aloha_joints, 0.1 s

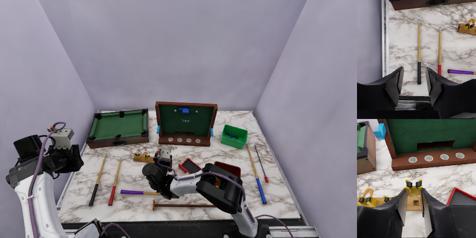R joints 64 122 67 34 73 20, 347 43 91, 98 -17 -12, -17 -98 0, 27. L joints 35 61 66 -55 24 25, 240 410 223, 70 2 -71, 3 -100 0, 41. Camera -96 -5 840, 68 -2 -73, -2 -100 1
[0.613, 1.066, 1.152, -0.959, 0.412, 0.433, 0.46, 1.112, 2.121, 1.167, 0.588, 1.265, 0.354, 0.30]

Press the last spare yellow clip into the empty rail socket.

[0.613, 1.066, 1.152, -0.959, 0.412, 0.433, 0.47, 1.124, 2.165, 1.153, 0.674, 1.278, 0.372, 0.00]
